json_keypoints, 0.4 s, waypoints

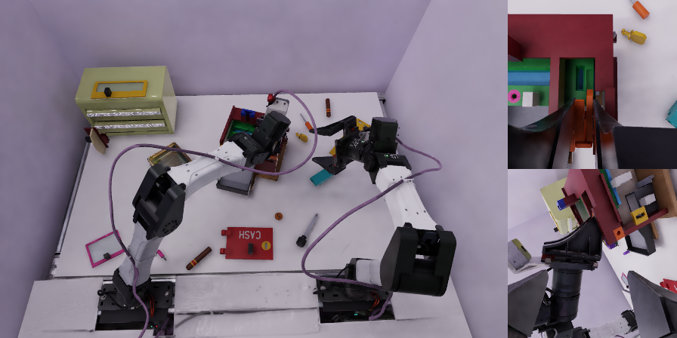R 354 -212 224, 66 57 -49, -48 -17 -86, 87. L 429 -91 153, 79 -24 -56, -30 -96 0, 19. Camera -156 -6 958, 51 -3 -86, -4 -100 1
{"right": {"points": [274.8, -280.7, 281.9, 379.6, -202.6, 269.5, 328.1, -221.1, 177.8]}, "left": {"points": [334.2, -62.0, 220.6, 423.5, -109.8, 153.4, 435.1, -72.3, 153.6]}}

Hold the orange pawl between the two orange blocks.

{"right": {"points": [274.3, -281.2, 281.6, 379.1, -203.0, 269.0, 327.7, -221.8, 177.3]}, "left": {"points": [329.2, -59.5, 221.0, 424.2, -100.5, 159.4, 430.4, -81.5, 159.5]}}
